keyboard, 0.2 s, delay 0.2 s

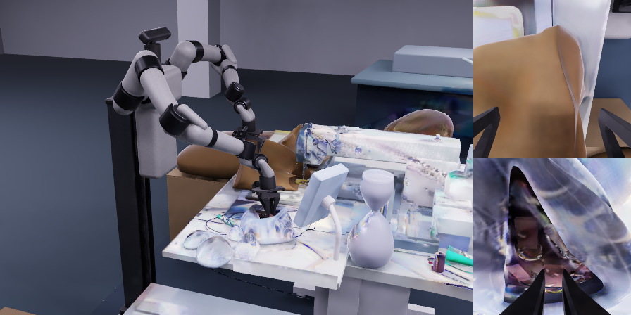R 118 794 1601, 9 97 -24, 94 0 34, 15. L 46 681 1937, -3 100 0, -94 -2 33, 89. Camera 843, 0 34 94, 100 0 0

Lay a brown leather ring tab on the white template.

R> a2 r9 w8 x4
